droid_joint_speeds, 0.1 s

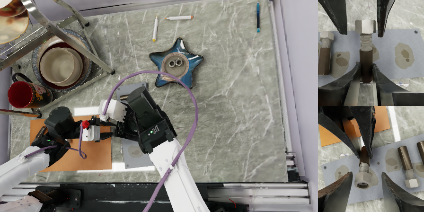R joints 31 105 71 -24 -46 -32, 294 2 111, -5 82 -58, 97 -9 -21, 52. L joints -23 101 38 26 59 28, 279 43 68, 5 -96 -29, -100 -7 6, 20. Camera 304 -194 707, 10 15 -98, 3 -99 -14

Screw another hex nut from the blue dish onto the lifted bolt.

[0.08, -0.25, -0.33, 0.15, 0.03, -1.68, 0.47, 0.00, 0.00, 0.00, 0.01, 0.01, 0.00, 1.00]
